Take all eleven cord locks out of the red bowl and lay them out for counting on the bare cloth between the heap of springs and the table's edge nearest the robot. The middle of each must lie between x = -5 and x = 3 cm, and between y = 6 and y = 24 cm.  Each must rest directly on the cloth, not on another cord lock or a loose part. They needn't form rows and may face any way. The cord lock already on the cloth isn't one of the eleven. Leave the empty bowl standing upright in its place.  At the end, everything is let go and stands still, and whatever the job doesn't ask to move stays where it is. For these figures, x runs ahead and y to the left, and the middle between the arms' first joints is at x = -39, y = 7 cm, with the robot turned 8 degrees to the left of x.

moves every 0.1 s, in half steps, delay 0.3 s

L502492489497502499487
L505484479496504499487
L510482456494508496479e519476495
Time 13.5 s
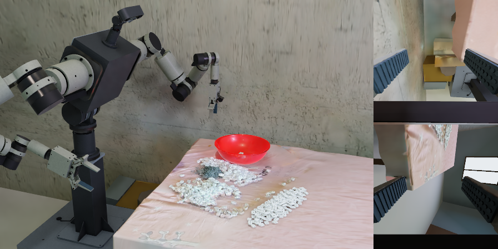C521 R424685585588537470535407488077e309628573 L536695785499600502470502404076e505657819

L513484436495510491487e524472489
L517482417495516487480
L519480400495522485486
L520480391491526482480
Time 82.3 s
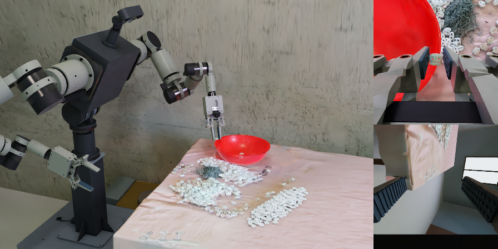C521 R424685585588537470535407488077e309628573 L532691699510592463403500474020e499654774

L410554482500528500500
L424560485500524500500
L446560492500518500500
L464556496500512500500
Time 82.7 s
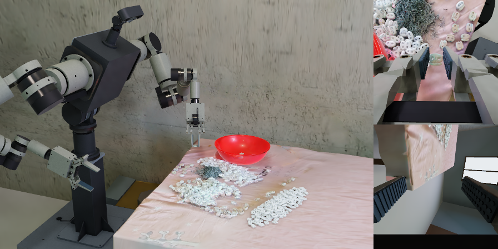C521 R424685585588537470535407488077e309628573 L509699694500592462400500500020e492661774

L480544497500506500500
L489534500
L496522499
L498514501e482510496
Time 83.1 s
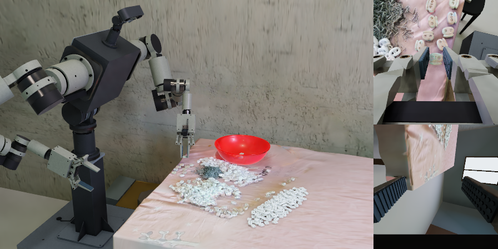C521 R424685585588537470535407488077e309628573 L498710691496592462401500511020e486667776

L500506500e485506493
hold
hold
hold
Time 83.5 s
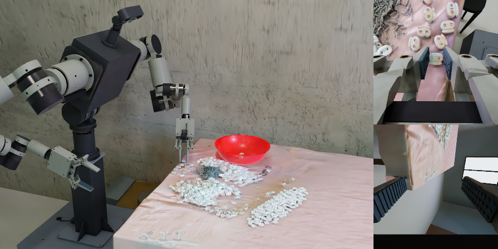C521 R424685585588537470535407488077e309628573 L498715691496592462401500511020e484669777

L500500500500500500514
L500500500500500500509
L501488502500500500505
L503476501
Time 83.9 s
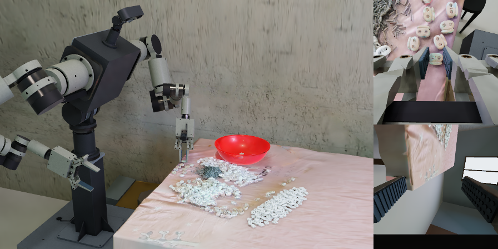C521 R424685585588537470535407488077e309628573 L498715691496592462401500511022e483669777

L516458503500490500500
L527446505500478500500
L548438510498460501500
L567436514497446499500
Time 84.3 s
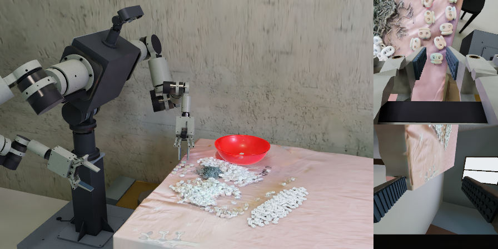C521 R424685585588537470535407488077e309628573 L498711692496592462401500510030e484668776

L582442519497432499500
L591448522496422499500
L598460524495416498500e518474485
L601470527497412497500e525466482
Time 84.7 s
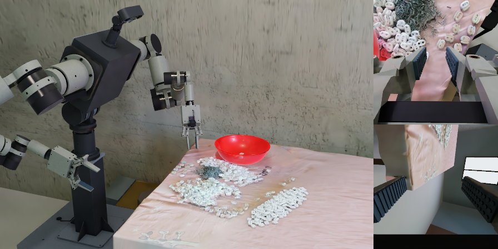C521 R424685585588537470535407488077e309628573 L511698695510592462403500475030e485665772

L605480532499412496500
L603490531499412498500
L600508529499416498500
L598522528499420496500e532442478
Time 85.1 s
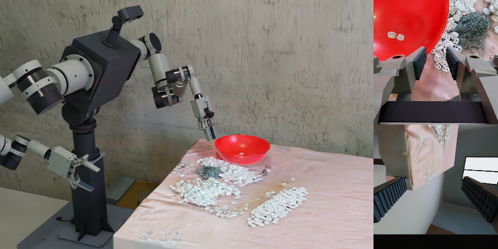C521 R424685585588537470535407488077e309628573 L533691701533591474438500421029e488659767

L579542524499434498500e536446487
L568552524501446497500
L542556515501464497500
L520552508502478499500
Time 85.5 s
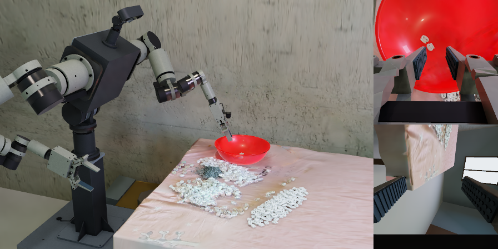C521 R424685585588537470535407488077e309628573 L553694707543590498496499400029e491649760

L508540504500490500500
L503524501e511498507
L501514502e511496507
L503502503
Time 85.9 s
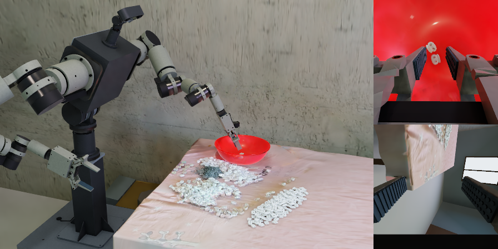C521 R424685585588537470535407488077e309628573 L561706710544590509520500402029e493642757

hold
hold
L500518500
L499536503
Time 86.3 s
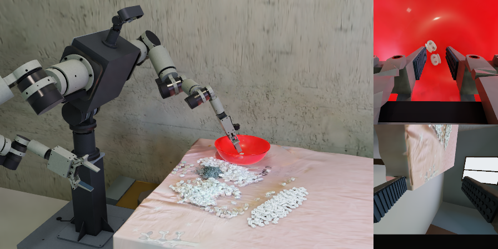C521 R424685585588537470535407488077e309628573 L562708710544590509520500402029e494642758

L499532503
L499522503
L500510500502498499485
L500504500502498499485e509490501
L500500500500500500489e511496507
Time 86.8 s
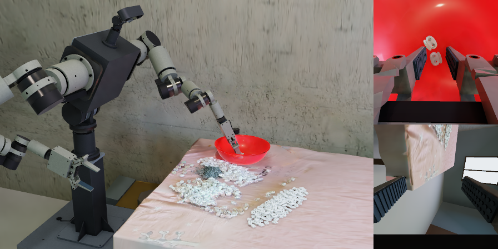C521 R424685585588537470535407488077e309628573 L562714710544590509520500402029e494643758

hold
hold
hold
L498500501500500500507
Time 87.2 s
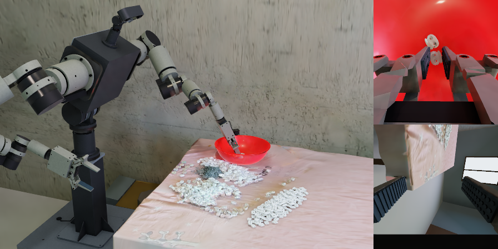C521 R424685585588537470535407488077e309628573 L562714710544589509521500402018e495642758

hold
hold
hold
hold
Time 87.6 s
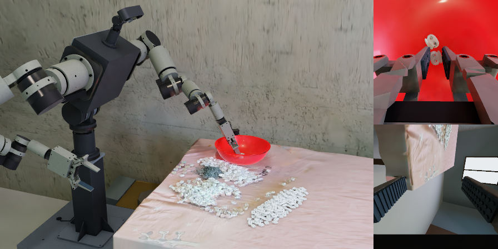C521 R424685585588537470535407488077e309628573 L562714710544589509521500402018e495642758

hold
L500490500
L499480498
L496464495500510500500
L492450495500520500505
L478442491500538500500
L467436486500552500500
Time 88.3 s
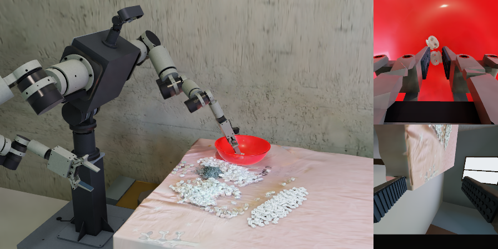C521 R424685585588537470535407488077e309628573 L561711710544589509520500402018e495643759

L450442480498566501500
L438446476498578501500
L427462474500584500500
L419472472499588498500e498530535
